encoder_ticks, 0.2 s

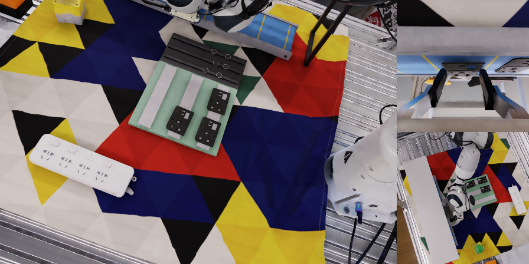R joints -7 42 -23 -110 -75 150 -2, 535 -393 49, 1 -75 -66, 100 1 0, 50. Camera 399 423 743, -1 -49 -87, -94 -30 18
1966,2521,1784,792,1199,3760,2027,50

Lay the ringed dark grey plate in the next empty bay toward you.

1965,2516,1785,786,1205,3759,2025,49
